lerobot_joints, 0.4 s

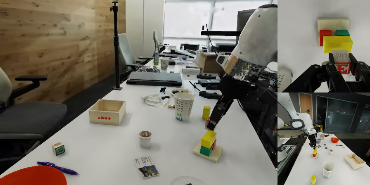R joints -18 -18 27 -173 1 172 29, 367 16 112, 25 -10 -96, 35 94 -1, 29. Camera 448 577 400, 26 -90 -34, -96 -28 1
{"j1.pos": -18.1, "j2.pos": -18.4, "j3.pos": 26.8, "j4.pos": -173.5, "j5.pos": 0.7, "j6.pos": 171.7, "j7.pos": 29.4, "grip.pos": 33}

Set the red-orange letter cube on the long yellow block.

{"j1.pos": -18.3, "j2.pos": -18.4, "j3.pos": 27.0, "j4.pos": -173.8, "j5.pos": 0.0, "j6.pos": 172.1, "j7.pos": 30.2, "grip.pos": 0}
